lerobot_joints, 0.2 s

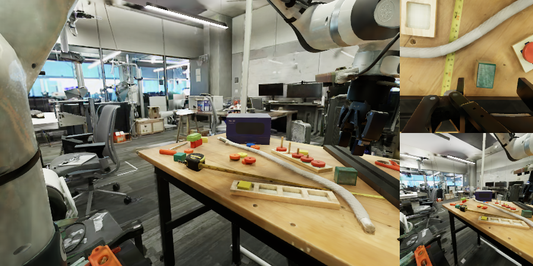R joints -1 30 -21 -92 18 113 25, 626 -182 90, -8 14 -99, 80 60 2, 64. Camera 55 -303 232, 63 75 -20, 76 -65 -2
{"j1.pos": -0.8, "j2.pos": 30.1, "j3.pos": -21.3, "j4.pos": -91.9, "j5.pos": 17.7, "j6.pos": 112.7, "j7.pos": 25.5, "grip.pos": 78}

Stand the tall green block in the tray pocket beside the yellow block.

{"j1.pos": -1.6, "j2.pos": 32.8, "j3.pos": -21.4, "j4.pos": -88.4, "j5.pos": 19.0, "j6.pos": 110.6, "j7.pos": 28.7, "grip.pos": 78}
